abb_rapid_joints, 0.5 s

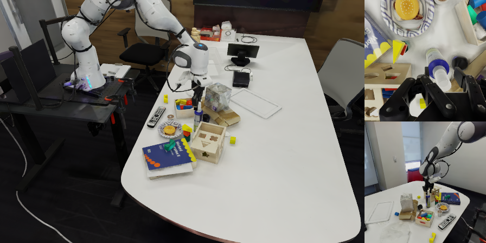R joints 3 46 -15 -96 17 139 -12, 659 -123 175, -1 0 -100, 18 98 0, 51. Camera 752 -1228 955, -12 77 -63, 99 16 0
MoveAbsJ [3.1,45.9,-15.3,-96.3,16.8,139.4,-11.6], vmax, fine, tool0;
g_MoveTo 51.3;

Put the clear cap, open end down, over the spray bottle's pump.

MoveAbsJ [6.7,32.7,-19.0,-103.1,13.5,133.8,-9.7], vmax, fine, tool0;
g_MoveTo 55.8;
